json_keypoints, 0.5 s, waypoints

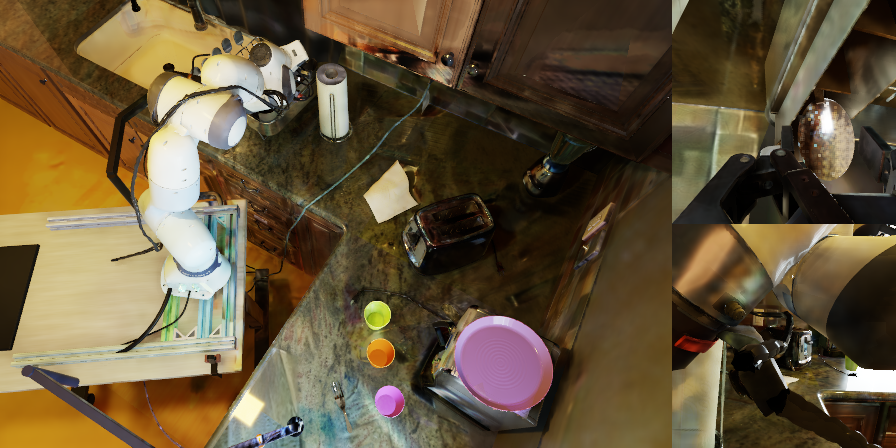R 323 645 181, 26 59 -77, -91 41 1, 52. Camera 388 -532 1287, 2 46 -89, 100 -6 -1
{"arm": {"points": [291.3, 574.8, 273.0, 355.4, 630.4, 180.8, 289.6, 660.1, 181.2]}}

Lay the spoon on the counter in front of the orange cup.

{"arm": {"points": [292.7, 575.0, 285.2, 333.2, 640.7, 192.8, 315.0, 649.0, 192.9]}}
